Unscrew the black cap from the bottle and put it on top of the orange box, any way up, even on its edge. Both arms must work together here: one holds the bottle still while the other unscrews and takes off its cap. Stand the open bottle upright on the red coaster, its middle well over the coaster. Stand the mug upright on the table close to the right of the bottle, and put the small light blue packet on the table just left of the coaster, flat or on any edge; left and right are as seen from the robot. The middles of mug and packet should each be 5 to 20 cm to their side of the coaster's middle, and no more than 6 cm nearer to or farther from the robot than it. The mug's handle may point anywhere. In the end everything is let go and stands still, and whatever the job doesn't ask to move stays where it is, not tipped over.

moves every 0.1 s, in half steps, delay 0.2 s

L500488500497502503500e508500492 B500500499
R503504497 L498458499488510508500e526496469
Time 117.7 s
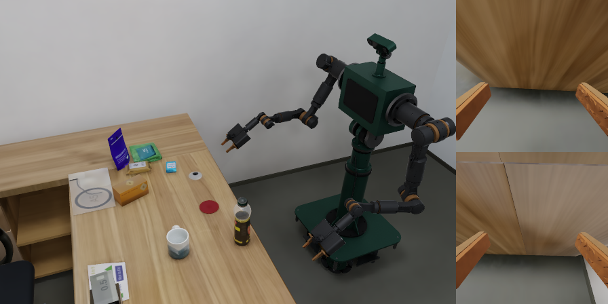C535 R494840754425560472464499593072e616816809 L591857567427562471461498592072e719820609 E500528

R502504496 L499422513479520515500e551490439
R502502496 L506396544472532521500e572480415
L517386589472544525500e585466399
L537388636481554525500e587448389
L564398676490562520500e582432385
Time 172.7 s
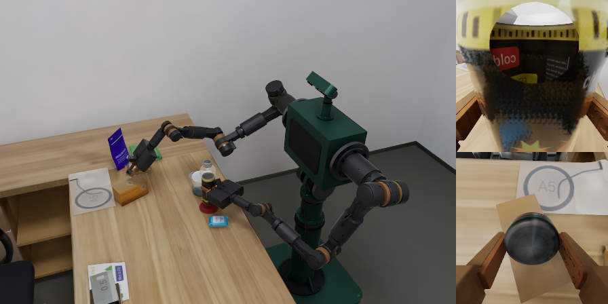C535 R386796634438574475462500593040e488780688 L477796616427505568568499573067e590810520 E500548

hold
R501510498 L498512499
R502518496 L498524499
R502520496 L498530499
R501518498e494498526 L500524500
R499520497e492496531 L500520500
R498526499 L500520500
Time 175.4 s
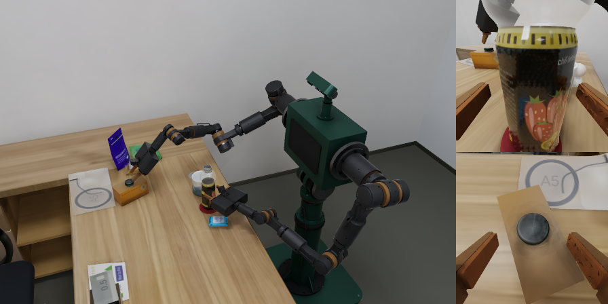C535 R388798633438574475462500593065e486778696 L482802610427505568568499573072e597814516 E500548

R505484504 L514496486
R504486502 L513496488e518508499
R504488502e493488512 L513496490e518508503
R502490501e493488512 L509498493
R498494504 L507496494
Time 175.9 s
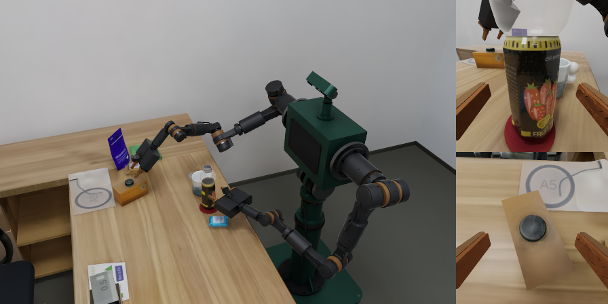C535 R390794633438574475462500593071e486777697 L487800607427505568568499573072e601815513 E500548

L507492494
L506492496
L506492496
L505494498e511506511
L503494497e512506513
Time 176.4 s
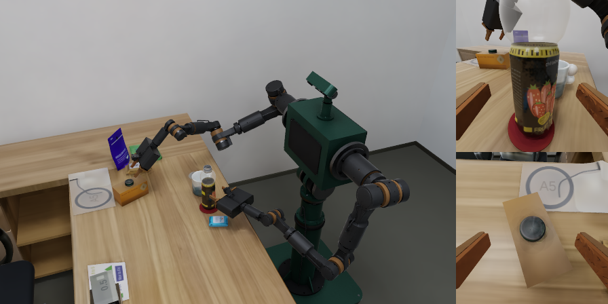C535 R390793633438574475462500593071e485776699 L488798605427505568568500574072e602816513 E500548

L503496497
L503496497
L505494498
L505494498
L503496497
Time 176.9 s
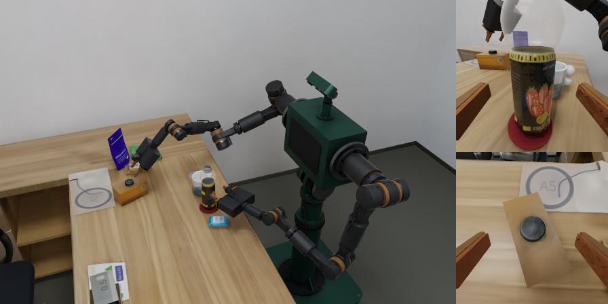C535 R390793633438574475462500593071e485776699 L489797604427505568568499573072e604817514 E500548

L503496497e511506515
Re496494509 L503496497e512506518
Re496494509 L504494500
L504496500
L503496497
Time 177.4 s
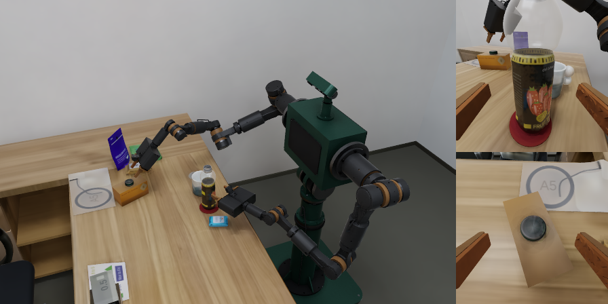C535 R390793633438574475463500593071e485775699 L490796603427506568568499573072e605817515 E500548

L503496497
Le508504512
Le507504514
hold
hold
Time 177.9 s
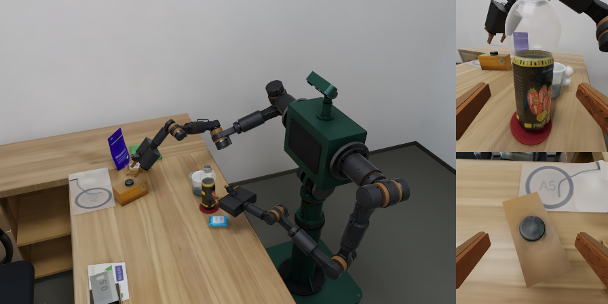C535 R390793634438574475463500593071e484775700 L491795603427505568568500573072e606818516 E500548

hold
hold
hold
hold
hold
hold
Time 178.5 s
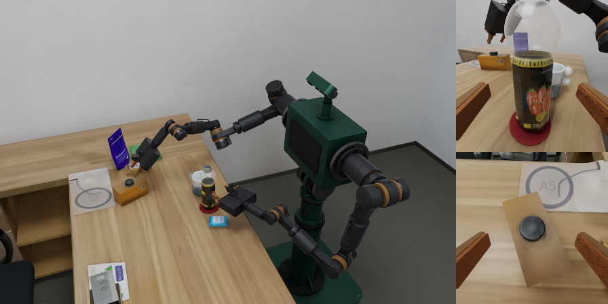C535 R390793634438574475463500593071e484775700 L491795603427506568568499573072e606818516 E500548

hold
hold
hold
hold
hold
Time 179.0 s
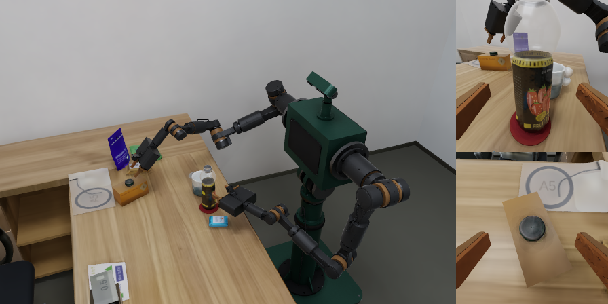C535 R390793634438574475463500593071e484775700 L491795603427506568568499573072e606818516 E500548

done
